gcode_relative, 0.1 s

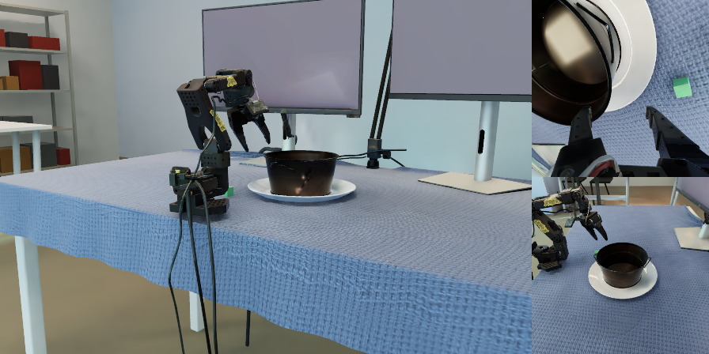R 174 10 117, 28 0 -96, -80 56 -23, 45. Camera -716 -596 240, 83 53 -18, 54 -84 0

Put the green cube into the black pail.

G91 G1 X-9.9 Y16.4 Z-9.0 A-0.5 B2.3 C6.9 S46.1
